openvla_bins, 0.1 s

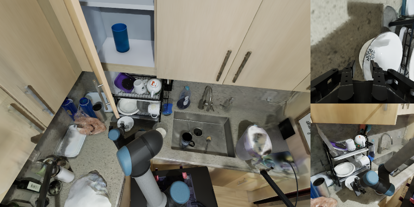R -265 229 1353, 4 8 100, 5 -100 8, 32. Camera 1300, 0 -60 -80

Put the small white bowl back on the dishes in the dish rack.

128 128 128 128 128 128 1
